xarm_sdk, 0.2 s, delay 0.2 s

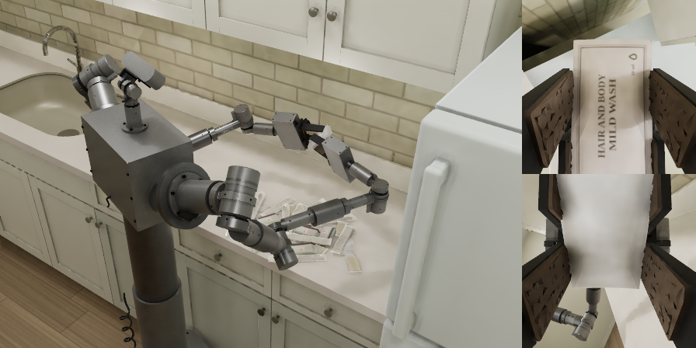R 567 -41 270, 1 100 1, 42 0 -91, 46. L 601 -26 286, 41 -89 19, -42 0 91, 46. Camera -553 -1268 1275, 48 67 -56, 81 -59 0
right.set_servo_cartesian([566.6, -40.7, 269.7, -89.4, -24.7, -1.0])
right.set_gripper_position(503)
left.set_servo_cartesian([601.4, -26.2, 285.6, 78.1, -22.0, 29.2])
left.set_gripper_position(499)

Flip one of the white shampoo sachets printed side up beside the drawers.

right.set_servo_cartesian([567.2, -43.2, 270.9, -89.4, -24.7, -1.0])
right.set_gripper_position(642)
left.set_servo_cartesian([601.4, -26.2, 285.5, 78.0, -22.1, 29.2])
left.set_gripper_position(460)
